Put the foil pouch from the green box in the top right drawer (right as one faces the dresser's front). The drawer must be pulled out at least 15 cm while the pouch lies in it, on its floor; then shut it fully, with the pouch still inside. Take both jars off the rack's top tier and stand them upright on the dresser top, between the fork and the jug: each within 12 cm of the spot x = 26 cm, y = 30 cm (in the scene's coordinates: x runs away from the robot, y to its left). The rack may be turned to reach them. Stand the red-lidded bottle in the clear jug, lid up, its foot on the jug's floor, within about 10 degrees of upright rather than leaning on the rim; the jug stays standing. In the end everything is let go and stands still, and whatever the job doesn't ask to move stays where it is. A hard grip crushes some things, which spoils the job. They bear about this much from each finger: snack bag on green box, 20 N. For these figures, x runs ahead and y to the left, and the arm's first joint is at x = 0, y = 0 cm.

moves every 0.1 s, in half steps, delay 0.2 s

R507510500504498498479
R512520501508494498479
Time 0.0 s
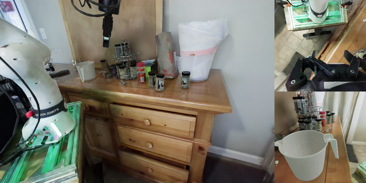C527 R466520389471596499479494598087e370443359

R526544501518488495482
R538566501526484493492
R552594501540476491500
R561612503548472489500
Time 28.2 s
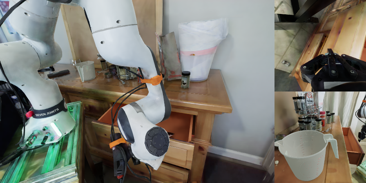C527 R484635366469576557486437577000e465474349

R568512640496504507500
R567512637497504505500
R562514623498504506500
R558516611498504506500
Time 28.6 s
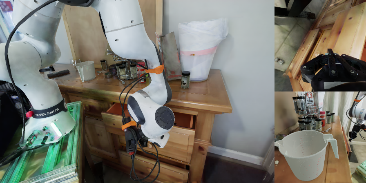C527 R491635384469577556486438577000e467474356

R549518588498504506500
R541520568497506505500
R535520552497506505500
R530520545497506505500
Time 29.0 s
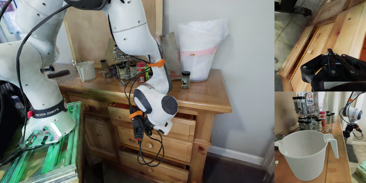C527 R497634399468577556486438577000e469475362

R526520532497506505500
R522520525497506505500
R519520518497504505500
R519520515497504505500
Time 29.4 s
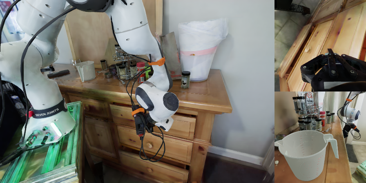C527 R499634404468576556486438577000e469476364

R518520512497504505500
R518520512497504505500
R515520513
R510516509
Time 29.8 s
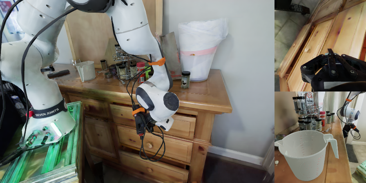C527 R499634404468576556487438577000e470477365

R509512508
R509508508
R508504510
R508500510
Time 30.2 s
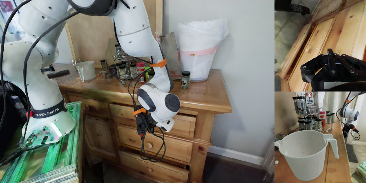C527 R500637404468577556489439578000e471478365

R508500510
R506498509
R506498509
R506498509
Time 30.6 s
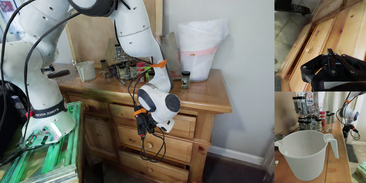C527 R500637404468577555489439578000e471479365

R506498509
R506498509
R506498509
R506498509
R501492498
R497488486
R486476459
R475464433
R469438407498504499500
R460412388498506499500
R468374397493514496500
R480346414490520493500
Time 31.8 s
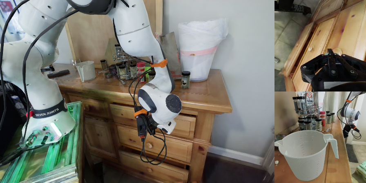C527 R502635399470578555491440580000e469476365

R495322436486526493500
R502308453481532492500
R505304460480536494500
R504306462478538493500
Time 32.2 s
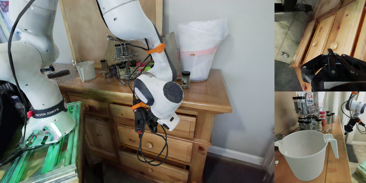C527 R507618388479582554498445583000e459463363

R502312465477538494500
R501318469477536494500
R503326485479534495500
R506334499479532495500
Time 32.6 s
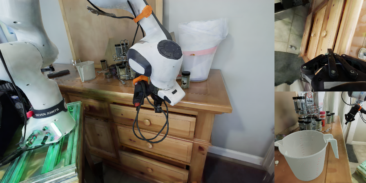C527 R518588385496588547514454588000e437447366

R505344521482528498500
R506352538484524499500
R510364557488518499500
R519374568490514501500
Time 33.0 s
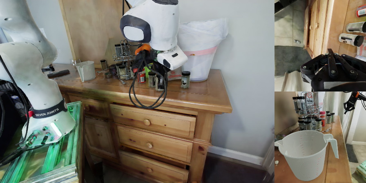C527 R524566389505592540525460588000e422440369

R523384576492510502500
R528392579492508504500
R531396579492506504500
R535400577492506504500
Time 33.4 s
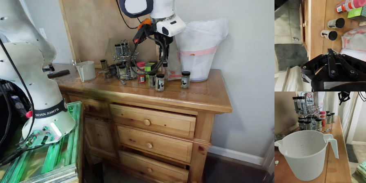C527 R531543406511592536531462587000e413438371

R534412561492506504500
R533426551491506506500
R527452528491504506500
R524470511491504506500
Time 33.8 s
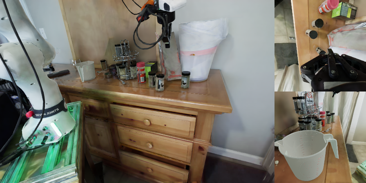C527 R536526422513593535533462586000e413438373

R516494491491502506500
R507506476491502506500
R501514467491500506500
R497516464491500506500
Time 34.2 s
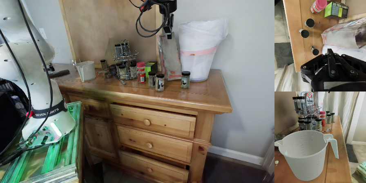C527 R540521428513593535535463586000e415439374

R495514465492500504500
R493514464494500506500
R495510468495500504500
R496508473
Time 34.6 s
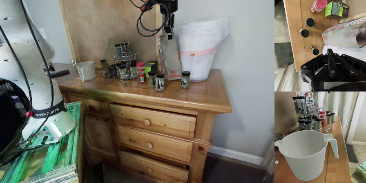C527 R540521428512593533535464587000e416439374

R498504484
R497502493
hold
hold
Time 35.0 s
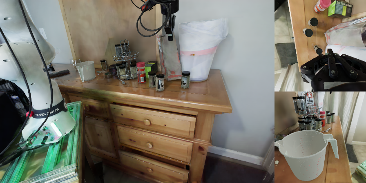C527 R540522424511594531536467587000e417439374

hold
R496496507496498499540
R493492510492498497540
R489482524483500496540
R485470536476504493537
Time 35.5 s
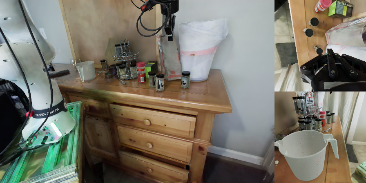C527 R540523423511595530535468588012e416439374

R479454553465506491528
R474442564458508491518
R474436574455508489509
R480436580455510489500
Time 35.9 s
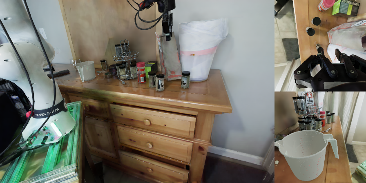C527 R538520427514598517534479592045e416439375

R498448595461508490500
R517462608470508492500
R538486615483506496500
R553504615493506500500
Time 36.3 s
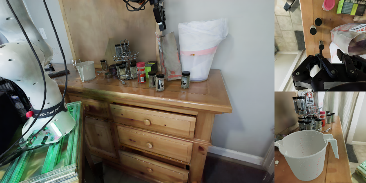C527 R532510439521597490535502594050e418440380

R554528587
R551544563502504504500
R539550538
R527546525
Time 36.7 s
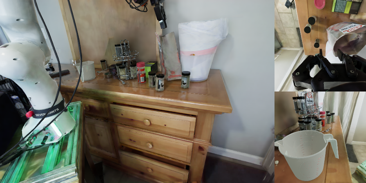C527 R538512451521597486536506593050e428444385

R518534520
R514524519
R512514518505502496500
R511508519505502496500
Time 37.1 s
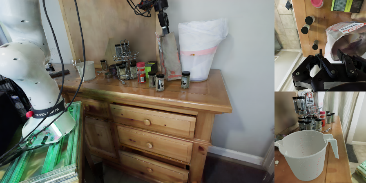C527 R540518452519597485537507593050e433446386

R509504518505502496500
R509504518505502496500
R509502518505502496500
R509502518505500496500
R506504516
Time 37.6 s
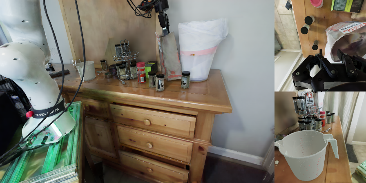C527 R541519452519597485537507592050e434447387

R504504512
R502502508
R499500504
hold
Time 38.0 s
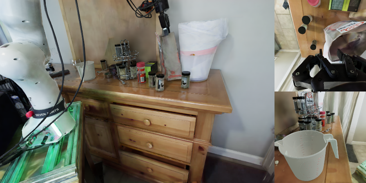C527 R542519454520597487537505593050e434447387

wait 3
R499504497
R499510497
R501516496
R501520496
R501518496
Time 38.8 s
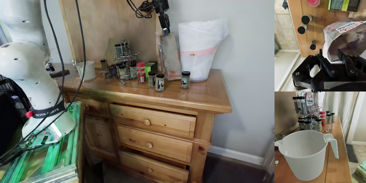C527 R542520454520597487538505593050e435447387

R498514496
R496510495
R493506496
R493506496498500499460
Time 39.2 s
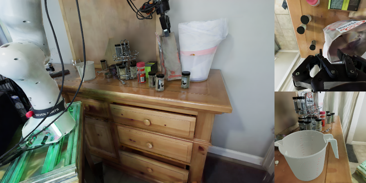C527 R543521454520597487538505593050e435447387

R493506496498500499460
R494504494498500499460
R496502495498500499464
R496498495499500497473
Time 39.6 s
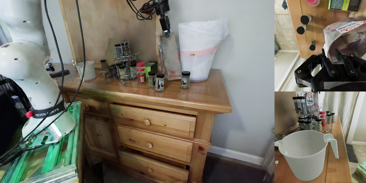C527 R543522454520597487537505593031e435447387

R498496496499500497483
R496496495500502500490
R496500492499502502491
R497502493499502502491
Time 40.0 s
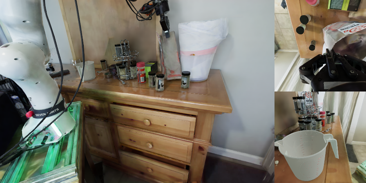C527 R543522454521597487537504593008e435447387

R497504493
R499502494
R499502494
R499502494
R499502494
R499502494
R499502494
R498502496
R498502496
R498502496
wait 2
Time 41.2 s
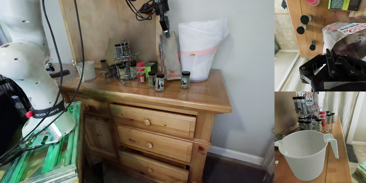C527 R542522454521597487538504592008e434447387

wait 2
R496502502
R494502506500502500492
R488502511500506500492
R483502518500510500492
R476502525501514498492
R472502531501518498492
R467502538503520499492
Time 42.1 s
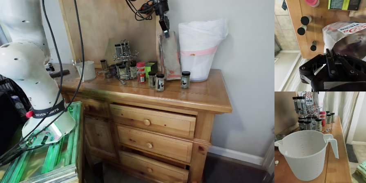C527 R542522454520597486541504591008e434447387

R464502543501520498492
R465504544501518498492
R467504545503518499492
R471504543503514499492
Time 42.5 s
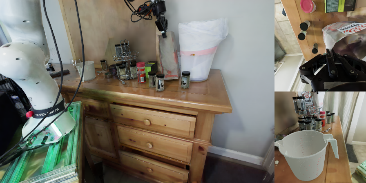C527 R537522457519597485552503585008e433447388

R475504541503512499492
R479504539503508499492
R482504538503506499492
R485504536
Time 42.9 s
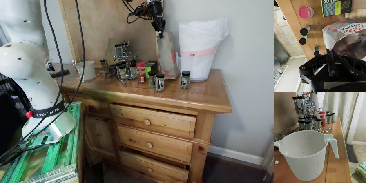C527 R534523459519597484559502581008e433447389

R489504534
R493504532
R493504532
R494504530
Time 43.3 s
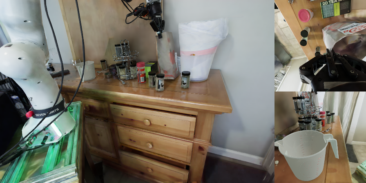C527 R533523460518597483561502579008e433447389

R494504530
R497504527
R500506522
R503508514
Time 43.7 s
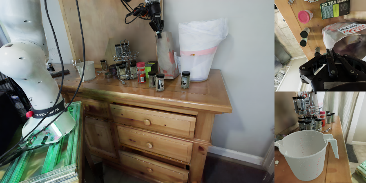C527 R532522462519597483561502579008e432447390

R506508509
R506508506
R504506505
R502506504
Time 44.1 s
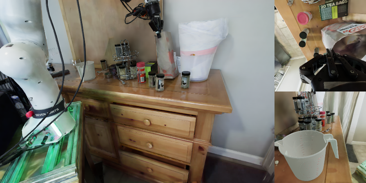C527 R532522463519597484560501580008e433447390

R502506501
R502506501
R500506500
R500506500
R500506500
R500506500
R500506500
R500506500
R500506500
R500502500
R499498502503500499492
R499498502506500499492
R499496502508500498492
R499498502510500499492
R499498504511500498492
R501500503511500498492
R500504500511498498492
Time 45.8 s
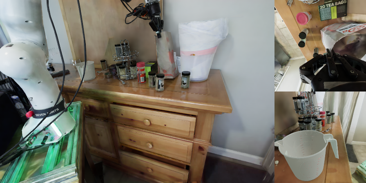C527 R532522464519597485560501580007e433447390

R501506498509498497492
R499508497508498498493
R499508494507498497493
R499508494507498497493
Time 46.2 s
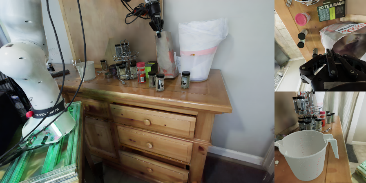C527 R532522465519597486561499580007e433447390

R499508494507498497493
R499508494507498497493
R499508494507498497493
R499508494507498497493
R499508494507498497493
R499508494507498497493
R499508494507498497493
R499508494507498497493
R499508494507498497493
R499508494507498497493
R499508494507498497493
R498502496507498497493
R499494497507498497493
R499490497508498498493
R499488494509498497493
R499488494511498498493
R500488493512498496493
R500488493511498495493
R501488491509498494493
R501488491508498496493
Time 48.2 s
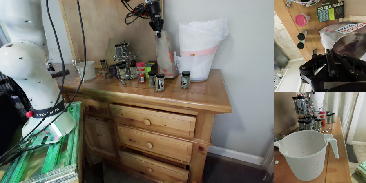C527 R532522465519597488561498579007e433447390

R501488491508498496493
R501486491506498494493
R501486491503498495493
R501484491
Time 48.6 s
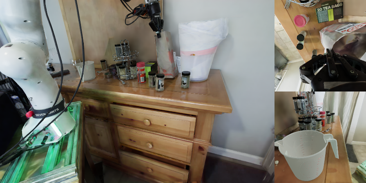C527 R532523465519598491561495579007e431446389

R501486491
R502490494
R502496497
hold
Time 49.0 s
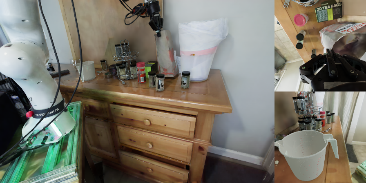C527 R532521464521597492560494580007e430445388

R503504499
R502504501
hold
hold
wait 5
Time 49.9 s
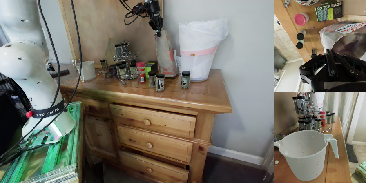C527 R532520464521597492560494580007e429445388

hold
R502496501
R503496502
R504498501502502501493
R504500501505502503493
R504502501507504504493
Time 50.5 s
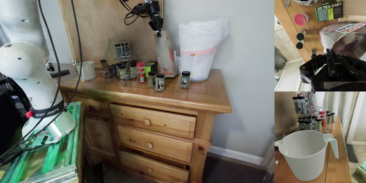C527 R532521464521597492560494580007e430445388

R503504499508504506493
R502506501507504504493
R502508501505502503493
R501510503
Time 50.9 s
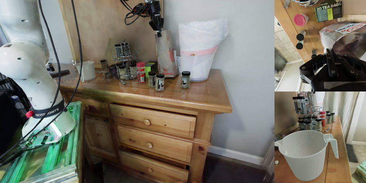C527 R533521464520598493561493579007e430445388

R501512503
R501512503
R501510503
R501508503
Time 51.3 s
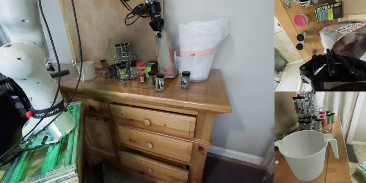C527 R533522463519598493562494579007e430445388

R501506503
R501504503
R501502503
R502502501503500499529
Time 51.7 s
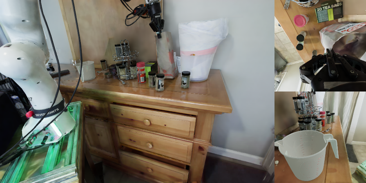C527 R532523464519598493562494578007e431445388

R500504500503500499529
R499504497500500500528
R498504496500500500518
R497502498500500500509
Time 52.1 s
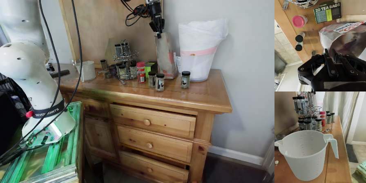C527 R533523464519598495562492578027e431445388

R497502498
R497500498
R497498498
R497496498
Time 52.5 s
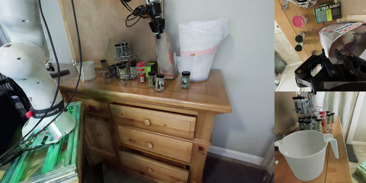C527 R533523464519598495562492578036e431445388

R497496498
R497496498
R497498498
hold
hold
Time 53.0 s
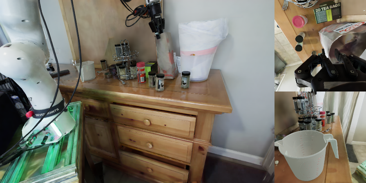C527 R533523464519598495562492578036e431445388

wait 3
R499488502
R496474502
R491446503
R485422504
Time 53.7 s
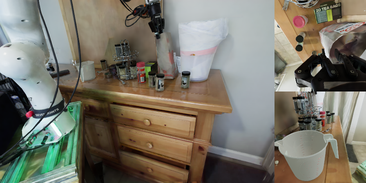C527 R532523464519598495562492578036e430445387

R471418504496496502523
R458424508495492504523
R430450511494480506520
R407474512494472506511
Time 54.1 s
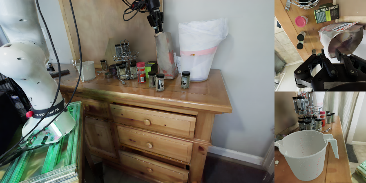C527 R530513464520598496561491579048e426443386

R374492512491460506500
R347502505489452505500
R328508512489448505500
R324512519492446502500
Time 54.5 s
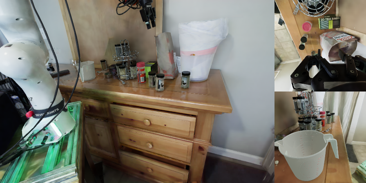C527 R518509468518598498548493587059e419441385

R331518536493448500500
R340526551493450500500
R355532569494454498500
R368538585496458499500
